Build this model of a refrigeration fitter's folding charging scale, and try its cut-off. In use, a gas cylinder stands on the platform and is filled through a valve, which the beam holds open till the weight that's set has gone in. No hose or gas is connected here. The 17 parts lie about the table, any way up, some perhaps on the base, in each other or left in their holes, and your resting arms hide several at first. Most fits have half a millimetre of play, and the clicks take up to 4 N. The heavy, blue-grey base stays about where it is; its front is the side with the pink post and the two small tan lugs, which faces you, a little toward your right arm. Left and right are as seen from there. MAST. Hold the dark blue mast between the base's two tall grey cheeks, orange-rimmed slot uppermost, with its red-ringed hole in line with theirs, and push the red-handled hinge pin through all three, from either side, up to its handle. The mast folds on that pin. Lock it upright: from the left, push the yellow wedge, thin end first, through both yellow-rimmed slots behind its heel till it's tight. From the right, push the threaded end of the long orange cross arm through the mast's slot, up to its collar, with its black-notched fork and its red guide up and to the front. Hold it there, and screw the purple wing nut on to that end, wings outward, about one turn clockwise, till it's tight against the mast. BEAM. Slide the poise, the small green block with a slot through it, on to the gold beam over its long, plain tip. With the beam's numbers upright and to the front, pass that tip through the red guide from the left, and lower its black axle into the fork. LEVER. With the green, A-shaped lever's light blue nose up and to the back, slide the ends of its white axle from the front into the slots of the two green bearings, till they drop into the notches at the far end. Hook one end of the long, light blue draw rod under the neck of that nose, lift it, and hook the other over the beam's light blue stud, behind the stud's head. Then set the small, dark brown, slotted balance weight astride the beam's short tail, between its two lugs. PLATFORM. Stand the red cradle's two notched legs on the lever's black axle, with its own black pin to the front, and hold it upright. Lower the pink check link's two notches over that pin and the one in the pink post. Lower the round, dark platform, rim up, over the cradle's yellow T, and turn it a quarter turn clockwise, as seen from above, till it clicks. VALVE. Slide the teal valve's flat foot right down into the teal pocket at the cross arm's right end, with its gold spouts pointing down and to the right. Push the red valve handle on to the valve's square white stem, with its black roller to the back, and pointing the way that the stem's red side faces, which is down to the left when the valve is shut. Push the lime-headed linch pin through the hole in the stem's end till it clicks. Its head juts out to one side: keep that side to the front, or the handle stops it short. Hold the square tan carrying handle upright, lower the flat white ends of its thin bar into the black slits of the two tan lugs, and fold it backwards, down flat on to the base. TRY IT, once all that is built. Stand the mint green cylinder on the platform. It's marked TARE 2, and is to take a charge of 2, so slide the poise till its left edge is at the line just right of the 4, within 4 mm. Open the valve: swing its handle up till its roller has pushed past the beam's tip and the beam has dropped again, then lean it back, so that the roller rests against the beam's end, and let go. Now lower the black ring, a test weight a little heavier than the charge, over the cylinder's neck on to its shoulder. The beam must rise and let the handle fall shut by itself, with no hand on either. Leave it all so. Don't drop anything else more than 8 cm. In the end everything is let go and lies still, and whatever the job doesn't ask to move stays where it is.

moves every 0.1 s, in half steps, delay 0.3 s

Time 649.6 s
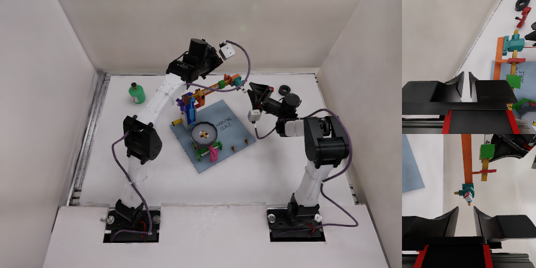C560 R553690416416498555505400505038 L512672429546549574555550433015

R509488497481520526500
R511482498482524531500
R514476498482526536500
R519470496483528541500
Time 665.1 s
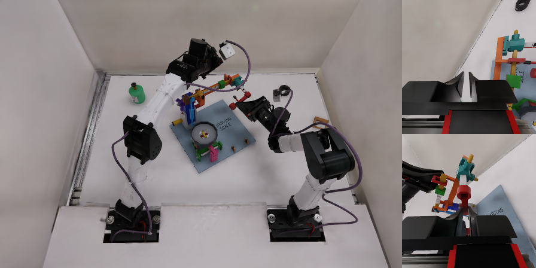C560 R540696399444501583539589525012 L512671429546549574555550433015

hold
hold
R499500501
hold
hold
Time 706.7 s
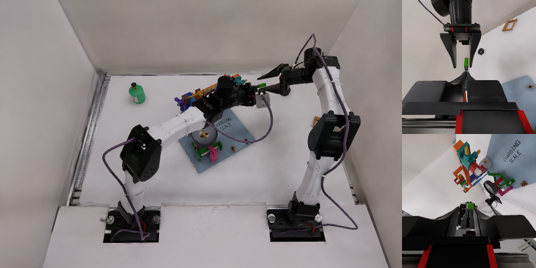C560 R557668399413543524523578442035 L554669396585519550520575437004

R507496499497498508500 L490466490509500495496
R504498499497498506500 L495474494507500496496
L499490499
L501508501
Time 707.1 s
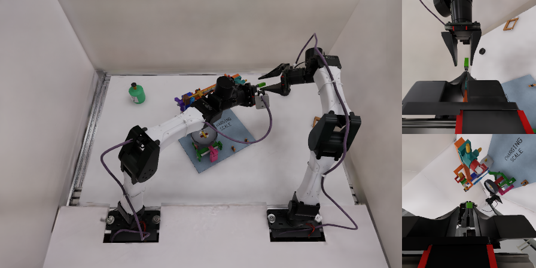C560 R557667399412541524522579442035 L553667395585517550520577440004

R499496499 L501518501
L501516501
L501514501
L503510503
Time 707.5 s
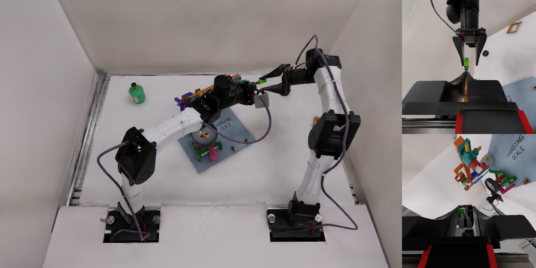C560 R558667398411540522520579442035 L553663394585513550522579442004

L501510501
L501510501
L501510501
L501510501
L501510501
L501508501
L501508501
L501508501
L501508501
L501508501
L501508501
L501508501
L501504501
hold
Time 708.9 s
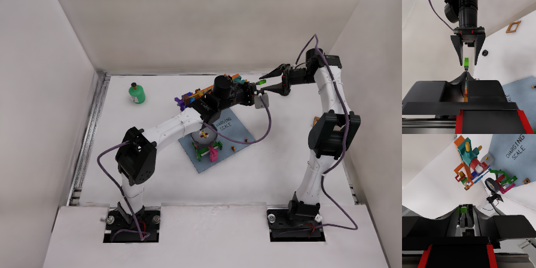C560 R558666398411540522520579442035 L553664394585514550521579442004

hold
hold
hold
R500500500501500499491
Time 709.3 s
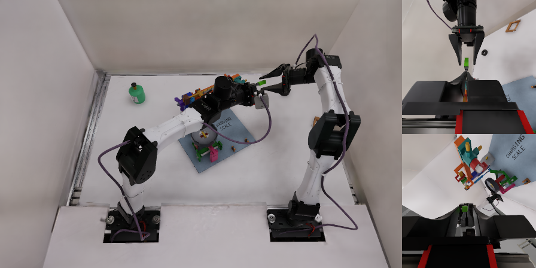C560 R558666398411540522520579442035 L553664395585515550521578442004

R500498500501500499491
R501498501503502500494
hold
R501498501504502499500
hold
R502498496
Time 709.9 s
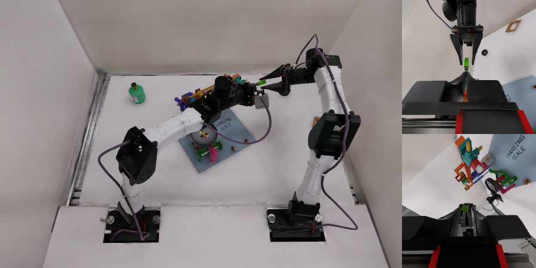C560 R558666399411539523520579442027 L553664395585515550521578442004

R500496494
R500492494501502499474
R500490494501502499474
R500490497503500497484
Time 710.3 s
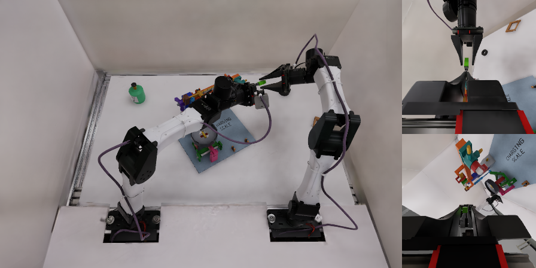C560 R558667399411539523520580443027 L553664395585515550521578442004

R500492497501500499489 L500494500
R500492497503498500489 L500496500
R500492497503498500489 L500496500
R500492497 L500496500
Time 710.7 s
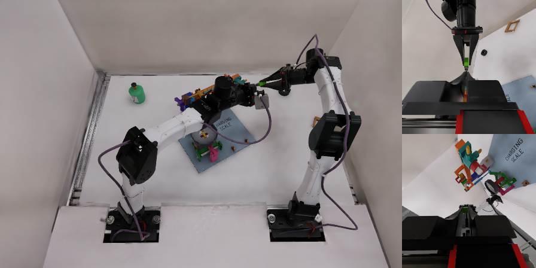C560 R558667399412540524520579442012 L553665394585515550520578441004

R499492496
R499494496
R497496497
R499498499
R499498499
hold
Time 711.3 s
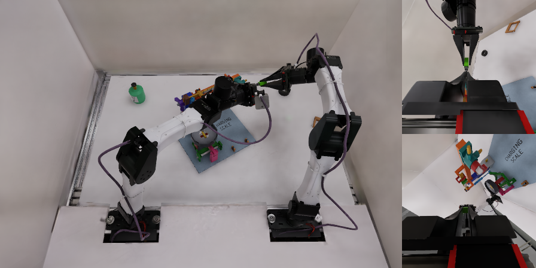C560 R558666399412541524521579443012 L553664394586514550521579442004

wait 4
L499502501499500501515
L499502501499500501515
L500500500499500501513
L500494500
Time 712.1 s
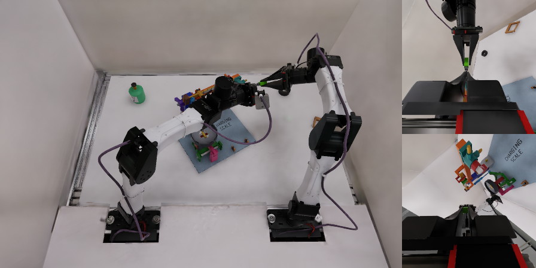C560 R558666399412541524521579443012 L553664394586514550521579442004

R501504504 L501490501
R501504504 L501490501
R501504504 L503492500
R501504504 L501494499
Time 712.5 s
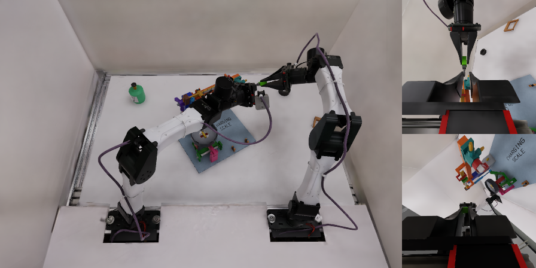C560 R558666398411539524521581445012 L553665394585517550520578441017

R501504504
R500504503 L480494491500500497500
R500504503 L462490480499502496500
R500504503 L438494478483496497500
R501504504 L419488481468492495500
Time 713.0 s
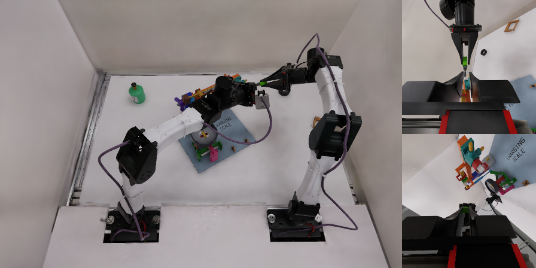C560 R558666398411539524521581444012 L553665394585516550520578441017

R503504503 L411472490456486492500
R501504501 L409468500452482490500
R501504501 L432478498459486492500
R500504500 L435474501461484490500
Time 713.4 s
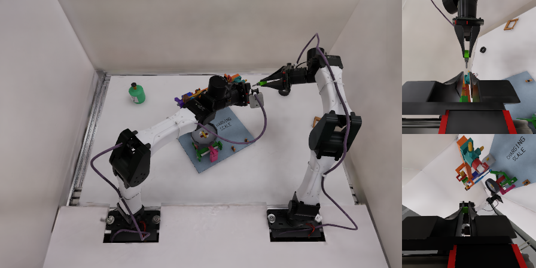C560 R558666399411539524520580443012 L546663393584518552523574437018

L434472499458484487500
R495502491509496486490 L429478509455480485500
R489500483519492474490 L426480520454476483500
R481492474532488464490 L438494534455474482500
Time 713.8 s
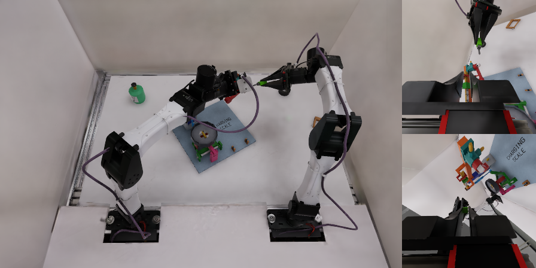C560 R558666399411539524520580444012 L535660397579524556533561428018

R474484464538482459490 L453506544454476480500
R476478460539482460490 L471534560457478480500
R483472461541482462490 L482566572455480485500
R490478466535484467490 L490580565459484489500
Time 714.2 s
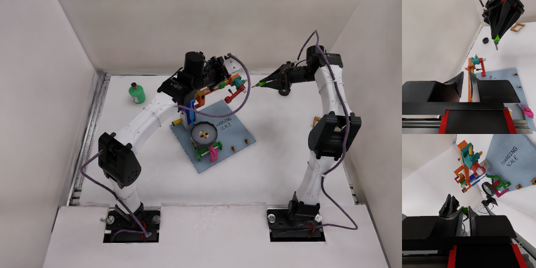C560 R557666398416548525532582452012 L524652404572527564550543425018

R492482469531486468490 L493578562464486488500
R492484471529486470490 L493566559468486486500
R492484471528486468490 L491556561472486485500
R495478472532484467490 L490560559476486487500
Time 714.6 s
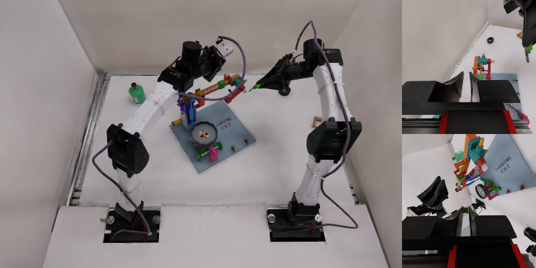C560 R554663394421555528546583468012 L521659415568532566560528425018

R497476473533484468490 L490566551476488489500
R498478472531486471490 L492564541479492492500
R501484477523490478490 L496544528485496492500
R502484479523490475490 L494534520487496495500
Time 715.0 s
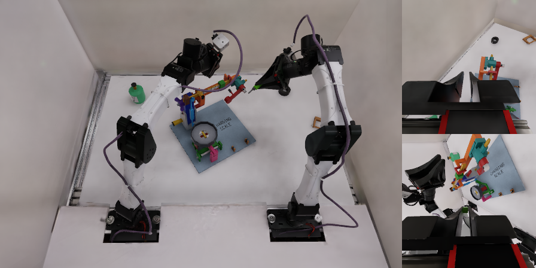C560 R553660392427561531559579483012 L519669427563536568568515429018

R503486483523488475490 L492528515490498495500
R502486484523488475490 L494524517492498497500
R501488483523488478490 L492530518492498497500
R502494484516492482490 L494528514492500497500
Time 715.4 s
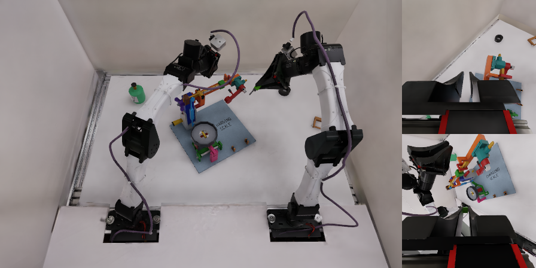C560 R553658390432564534566575492012 L518674431562538569571510430018

R502490484516492485490 L496524504493500498500
R499488484515492486490 L497516500493502498500
R496486484515492486490 L500510497
R493484484516492485490 L500510497
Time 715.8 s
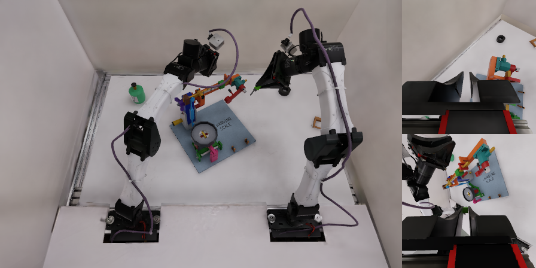C560 R553657389435567537572569501012 L517676434561539569573509432018

R496482484516494488490 L500512497
R499484487513496490490 L500514497
R502486490510496493490 L499514499
R502492493509496495490 L500510500
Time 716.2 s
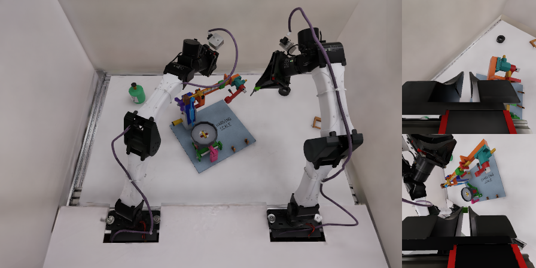C560 R552656387438568539575565506012 L517676434561539569572508431018

R502498496506496495490 L500504500
R500498497506496495490
R499498496504496496490 L501494499
R499496496 L500494500
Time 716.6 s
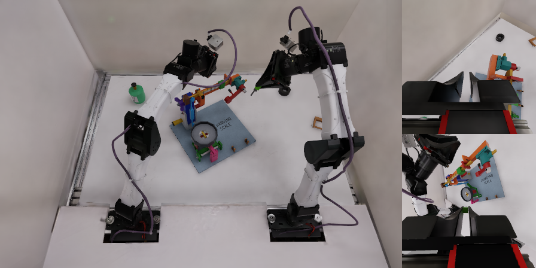C560 R552654386438568540576565508012 L517678434562541568572506431018

R499496496 L500494500
R500496497 L500494500
R500496497 L500494500
L500494500
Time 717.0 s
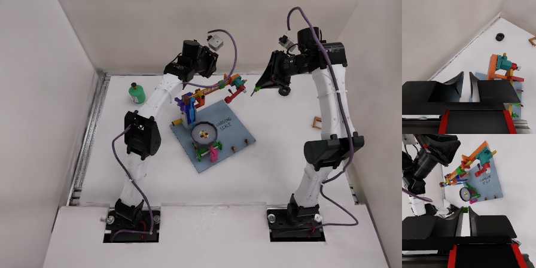C560 R552655386439568540577563510012 L517678434562541567572506431018

L500494500
L500494500
L500496500
L500494500
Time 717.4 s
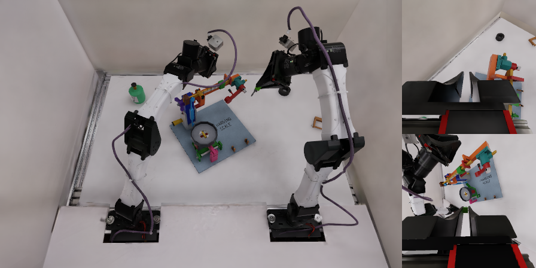C560 R552654386439568541577563511012 L517678434562541567572506431018

L500494500
L500496500
L500496500
L500496500
L500496500
L500496500
L500496500
L500496500
L500496500
hold
R504498507512498489490 L500496500
R508496512523496478490 L500494500
R508496517535492467490 L500496500
R509498524542488460490 L500496500
R509498536548488458490 L500496500
R509506547549488456490 L500496500
R505516558548490455490
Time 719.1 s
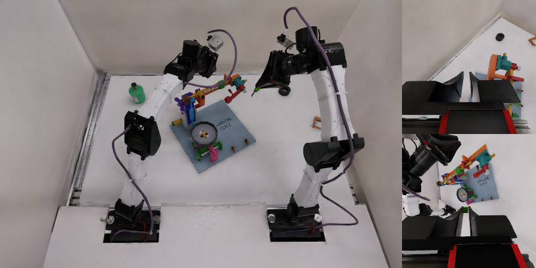C560 R552654386443570544582555518012 L517678434562541567572506431018

R502520569549490456490
R496522578551492455490
R493522583552492456490
R490520583555494456490
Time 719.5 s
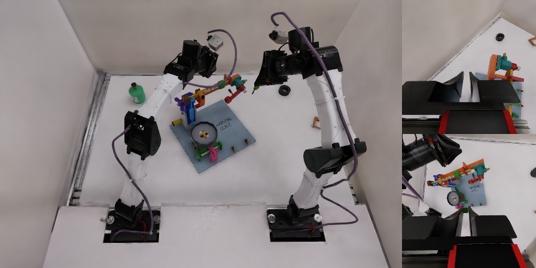C560 R551654388452569554588534534012 L517678434562541567572506431018

R488518583556494458490
R486516579558498456490
R484512576558498456490
R484510567556500458490
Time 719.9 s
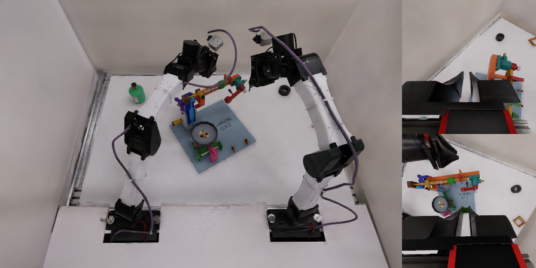C560 R547660396461567563589509545012 L517678434562541567572506431018

R484510562555502459490
R486510549551504463490
R488508539546504467490
R496496531536506477490
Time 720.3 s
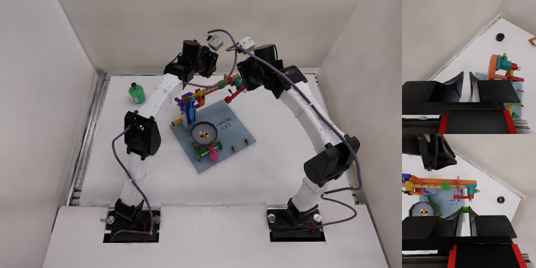C560 R542667403470559575584478550012 L517678434562541567572506431018

R502492526527506485490
R504490521523506489490
R505496514517506492490
R504506510511504495490
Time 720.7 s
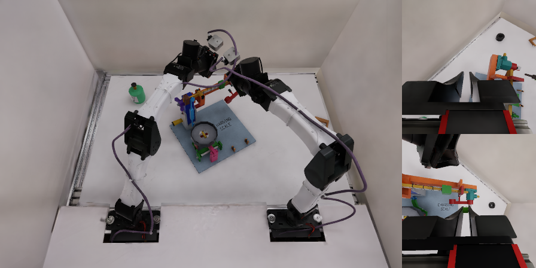C560 R538671405475553581579462549012 L517678434562541567572506431018

R505510509510504496490
R508506509509506497490
R511508512507506499490
R511506512508506500490
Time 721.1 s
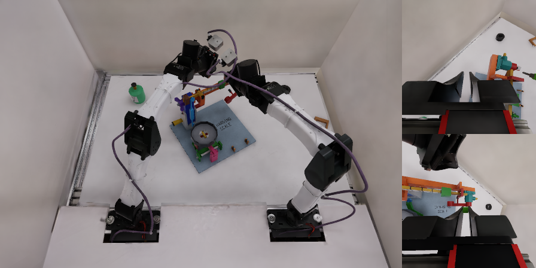C560 R538671405477549584577457547012 L517678434562541567572506431018

R514512512507504499490
R518518510504506499490
R517510512504506499490
R514504512506504500490
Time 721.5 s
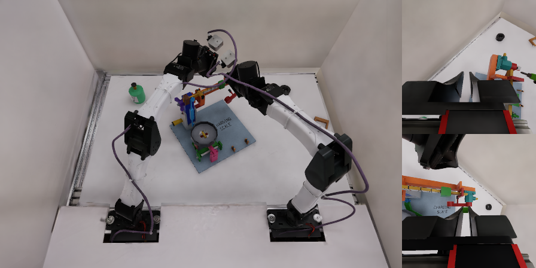C560 R538673405477549584577456546012 L517678434562541567572506431018

R511502512506504500490
R511502512506504500490
R512502510506504500490
R512502510506504500490
